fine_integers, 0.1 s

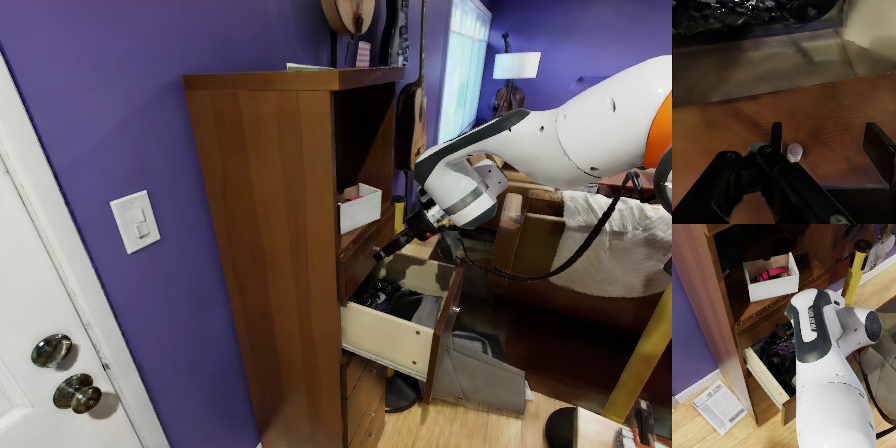R 650 -249 -71, 67 23 -70, -11 97 21, 62. Camera 321 423 385, 52 -73 -44, -83 -56 -3
64979,-24916,-7138,-373,23712,3011,6235

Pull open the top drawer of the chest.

66803,-26916,-7358,-324,23733,2520,6175
